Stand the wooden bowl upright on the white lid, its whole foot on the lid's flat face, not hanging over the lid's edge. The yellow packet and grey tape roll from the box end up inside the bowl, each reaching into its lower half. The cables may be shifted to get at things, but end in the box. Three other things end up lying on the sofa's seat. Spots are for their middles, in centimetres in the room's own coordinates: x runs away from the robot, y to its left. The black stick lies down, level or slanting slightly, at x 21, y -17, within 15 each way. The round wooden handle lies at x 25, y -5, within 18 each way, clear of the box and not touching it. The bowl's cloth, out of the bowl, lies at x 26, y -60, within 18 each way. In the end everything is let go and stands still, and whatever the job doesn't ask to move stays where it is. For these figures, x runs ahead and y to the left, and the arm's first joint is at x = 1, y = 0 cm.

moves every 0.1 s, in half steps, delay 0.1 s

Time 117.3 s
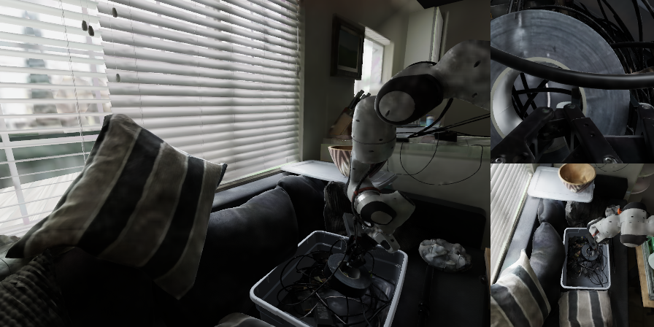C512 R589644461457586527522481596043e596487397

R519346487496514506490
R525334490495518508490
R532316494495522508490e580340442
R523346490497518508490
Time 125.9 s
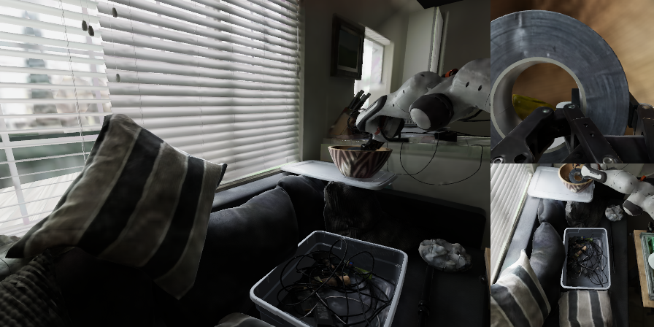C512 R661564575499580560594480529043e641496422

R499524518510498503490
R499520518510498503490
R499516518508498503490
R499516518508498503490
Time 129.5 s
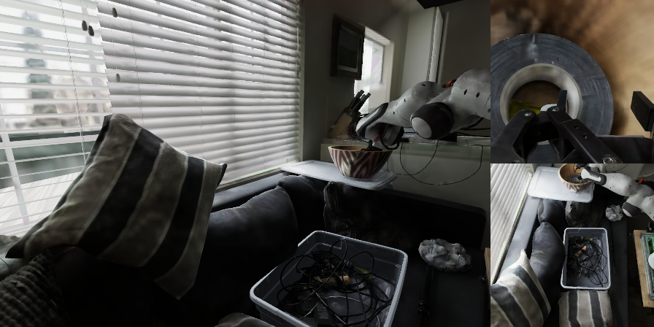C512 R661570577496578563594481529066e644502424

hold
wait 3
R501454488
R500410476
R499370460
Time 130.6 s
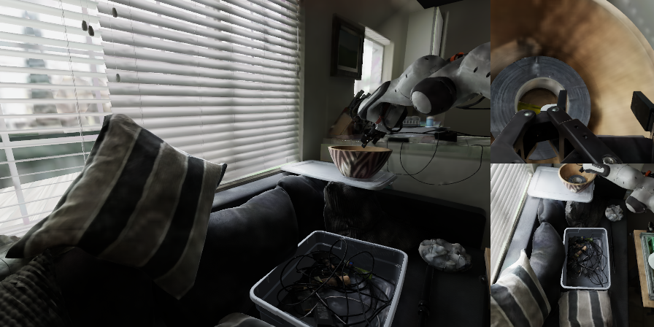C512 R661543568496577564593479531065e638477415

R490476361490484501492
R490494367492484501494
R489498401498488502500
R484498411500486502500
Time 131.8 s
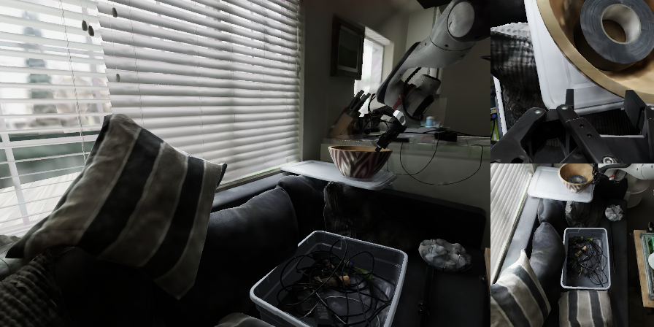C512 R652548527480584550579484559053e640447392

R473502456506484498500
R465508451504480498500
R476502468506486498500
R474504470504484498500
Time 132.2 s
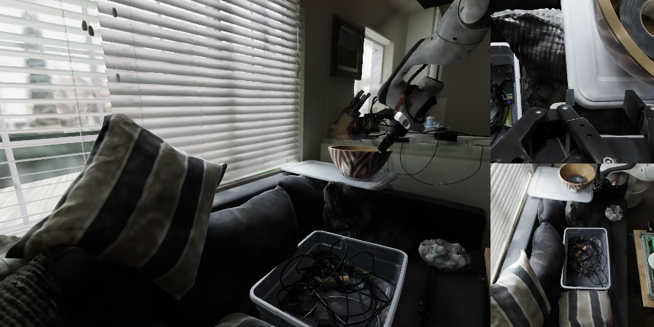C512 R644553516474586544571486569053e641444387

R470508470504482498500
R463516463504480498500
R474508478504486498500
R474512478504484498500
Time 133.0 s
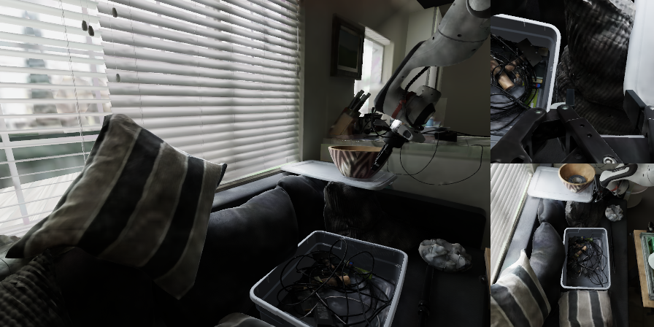C512 R632564501467588534553488584053e640442384

R475530488502484500500
R471540484502480500500
R482532497504486500500
R486540501502486500500
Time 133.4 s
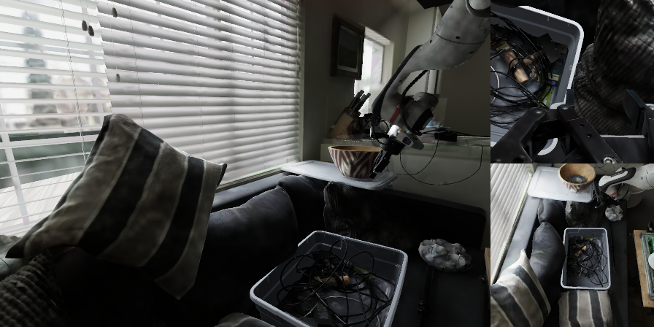C512 R625570493464589527542489590053e639442384

R486552505502486500500
R482566503500484500500
R491556513502490498500
R493562516502490498500
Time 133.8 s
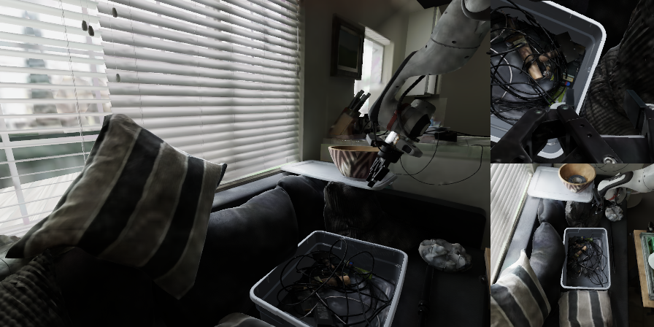C512 R620579486461590521531492595053e637444387

R493568518502488498500
R491578515502486500500
R496564524502490500500
R496568528502490500500
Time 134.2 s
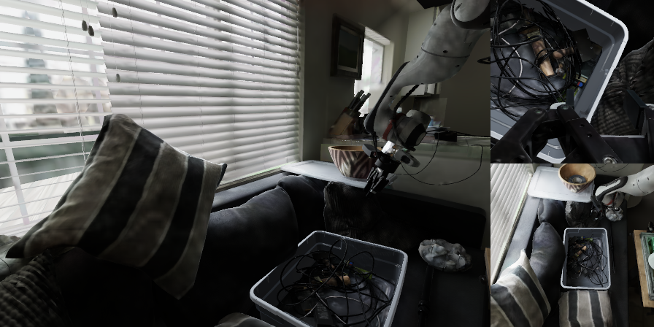C512 R617588481461591515522493597053e635447390

R494574532502490500500
R490584531502488500500
R495570538502492500500
R495576540502492500500
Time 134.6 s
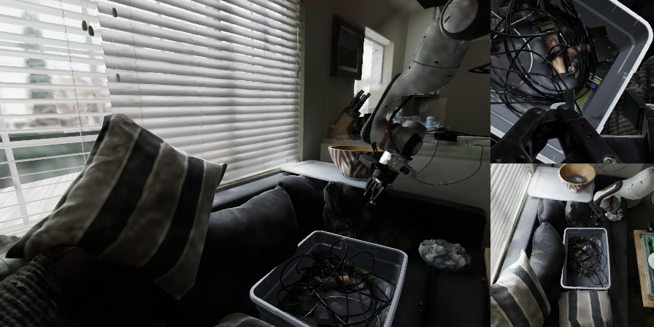C512 R614599476461591509512496599053e632452396

R495582540502492500500
R491592537502490502500
R497578542504494502500
R495584542504494502500
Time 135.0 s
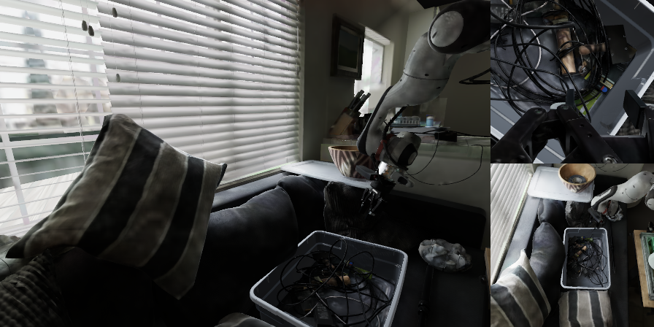C512 R612609474460592504505497600053e630458400

R495590540504492500500
R491598537502490500500
R495582540504494500500
R495588540502494500500
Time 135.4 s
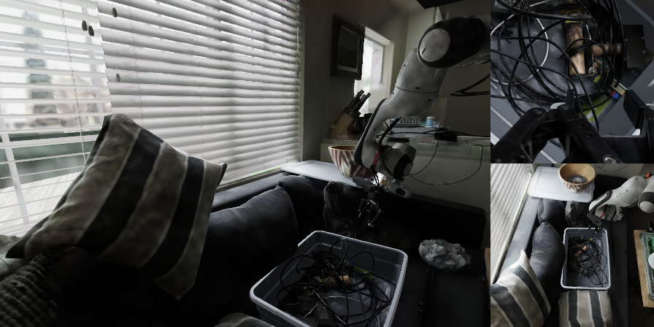C512 R609620471461592499496499600053e628466406

R493594538504494502500
R491602535502490502500
R495588538504494502500
R495592538504496500500
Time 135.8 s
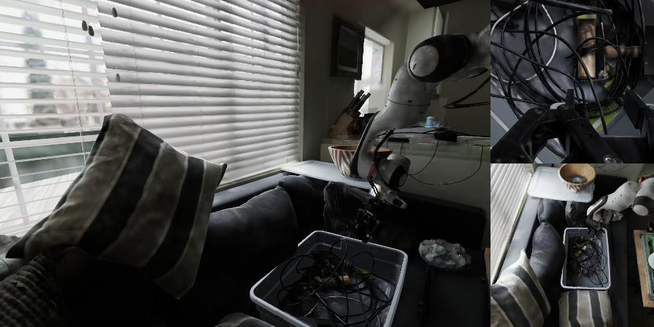C512 R607630468461592495489501599053e626473410

R491598537504494500500
R489602535504494500500
R493590538
R493586542504500500500
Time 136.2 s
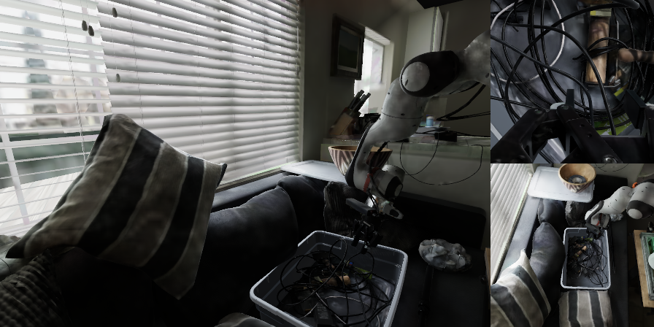C512 R604640466462592491482503598053e624481413

R495578546506504500500
R495570548506506500500
R497564548506506500500
R499558548508506501500
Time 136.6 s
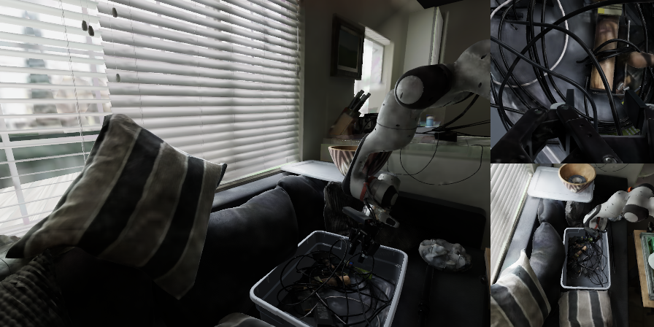C512 R601648465462592489480504598053e623488415

R503552546508508499500
R505548546508508499500
R505546546508508499500
R507546547508508499500
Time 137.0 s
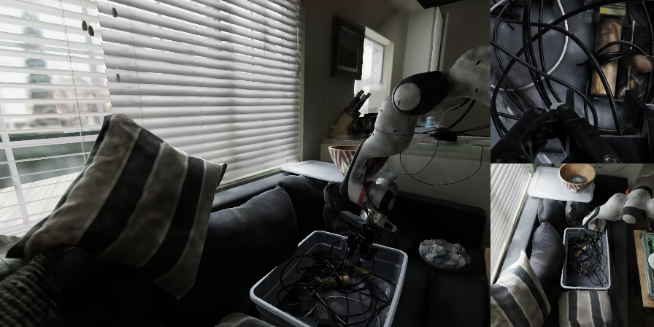C512 R600652465461591488479504598053e622492416

R505546544508510499500
R509540545508510499500
R511536545508510499500
R513530545508510499500
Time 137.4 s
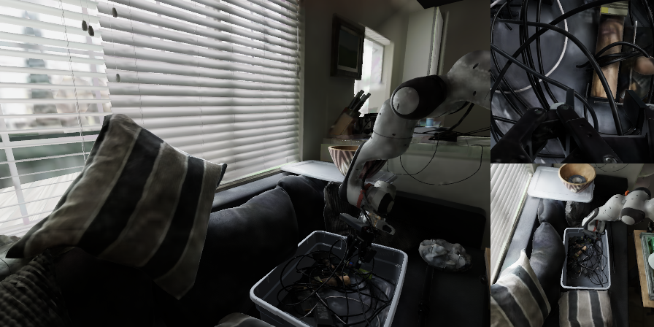C512 R599654465461591488479504598053e622494417

R513528547508510499500
R513526545508510499500
R513526545508510499500
R511522539508508499500
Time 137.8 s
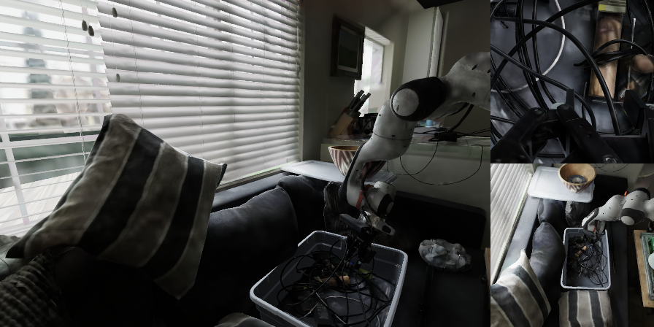C512 R600655467462592490480503598053e622495417

R504516530506506500500
R498508522
R495500514
R496496506
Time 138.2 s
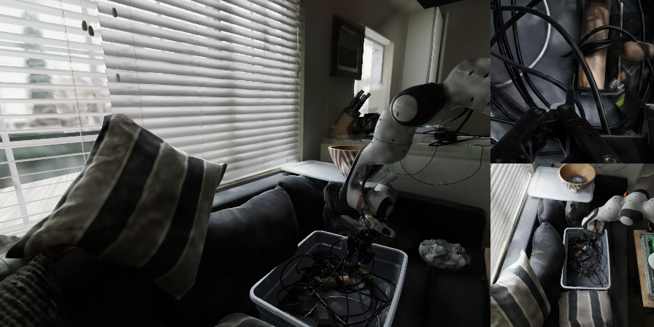C512 R601658471461592493483501599053e623498418

R496494500
R498494496
R500496494
R502496494
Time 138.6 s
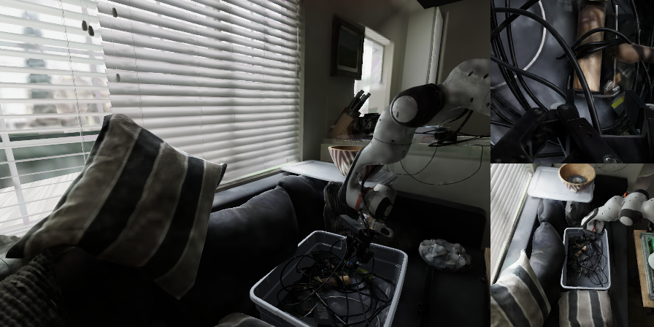C512 R600658471461592493483500599053e623499418

R502496494
R502496494
R502496494
R502496494
R502496494
R502494496
R502494496
R500494498
R500494500
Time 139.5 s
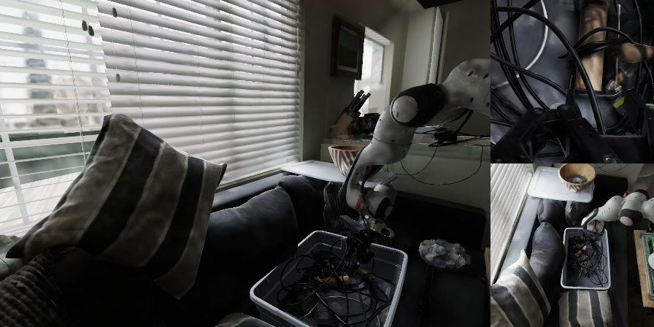C512 R600658471461592493483500599053e623498418

R500494500
R500496500
hold
hold
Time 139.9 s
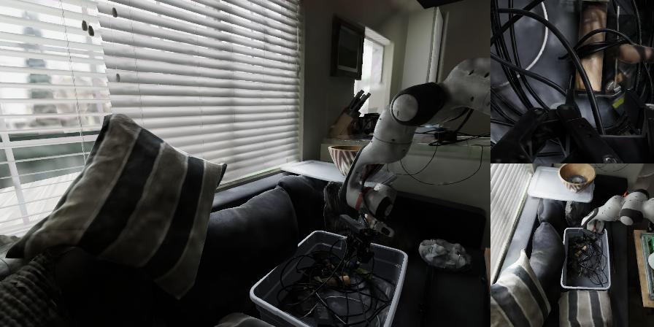C512 R600657471461592493483500599053e623498418

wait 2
R490528495500506498500
R482552493500512498500
R475572490500514498500
R476570492500510500500
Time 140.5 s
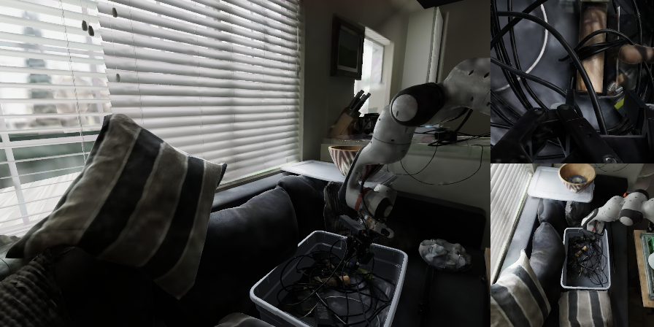C512 R599659469462592494487501599053e622499418

R476570502500508500500
R477566512
R477560518
R477556518
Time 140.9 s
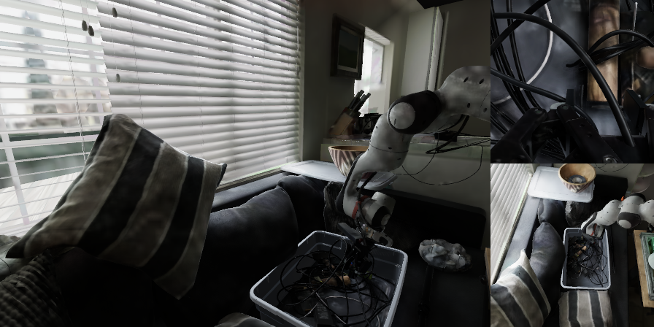C512 R597666467462592494488501599053e621505418

R479552517
R481548515
R481546515502506502500
R483544515502506502500
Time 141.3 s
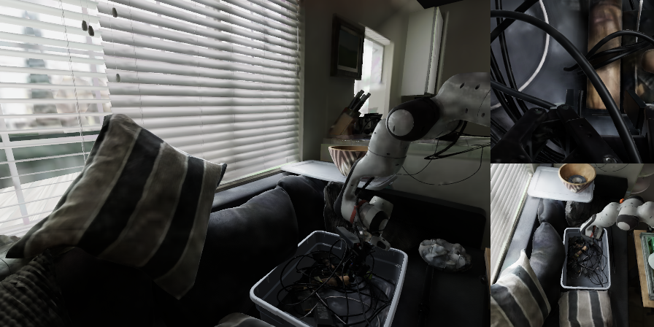C512 R595670467462592494488501599053e620509418

R483544515
R485540513
R487534513
R489528513
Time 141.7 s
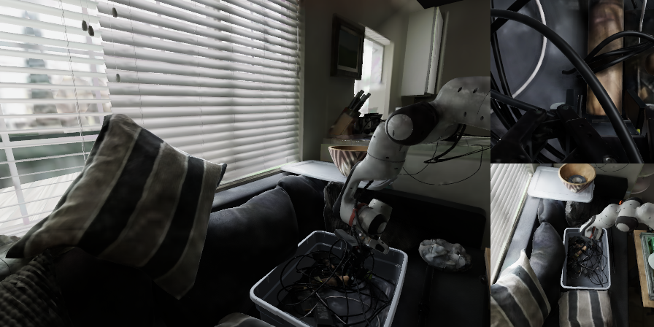C512 R594672467462592495488501599053e620512418

R489524513
R489522513
R491520511
R495516508
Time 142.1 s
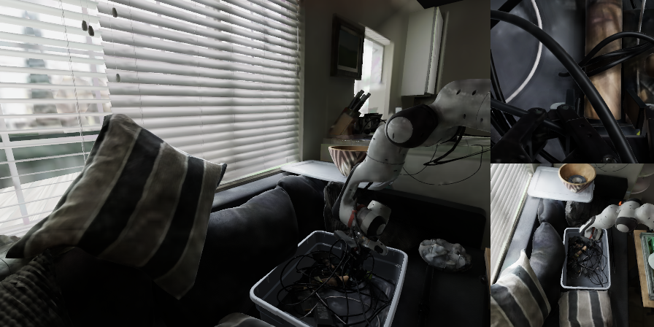C512 R593674468461592496489500599053e620514418

R498510506500502500460
R500502504500502500460
R500498502500500500460
R500494500500500500460
